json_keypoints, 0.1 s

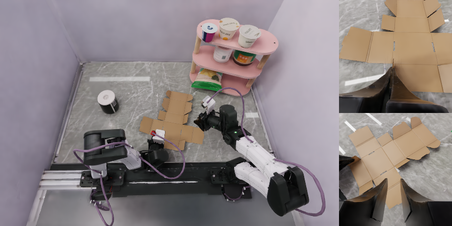R 251 -150 142, 62 66 -43, 71 -70 -4, 29. L 192 39 38, 94 -20 -29, -20 -98 1, 1. Camera -187 17 949, 51 -3 -86, -2 -100 3
{"right": {"points": [176.5, -228.4, 193.6, 233.9, -132.5, 143.4, 268.6, -166.8, 141.4]}, "left": {"points": [79.7, 62.9, 72.3, 190.0, 28.9, 38.1, 194.4, 49.5, 37.9]}}

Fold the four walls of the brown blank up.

{"right": {"points": [190.0, -229.4, 180.4, 227.1, -125.0, 130.3, 260.6, -143.9, 130.6]}, "left": {"points": [79.5, 67.3, 71.6, 193.7, 50.6, 37.0, 194.9, 70.5, 37.3]}}
